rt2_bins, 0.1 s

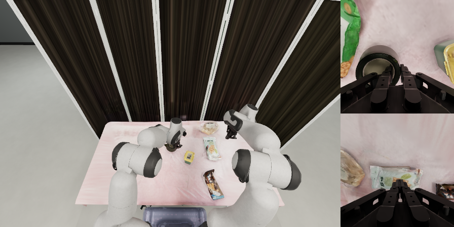R 572 -404 201, -1 19 -98, -100 -6 -1, 1. L 564 -1 73, -2 0 -100, -68 -73 1, 15. Camera -67 40 1153, 68 0 -73, 0 -100 0

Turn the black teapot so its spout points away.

0 128 128 128 128 128 128 255 128 128 128 128 128 93 255
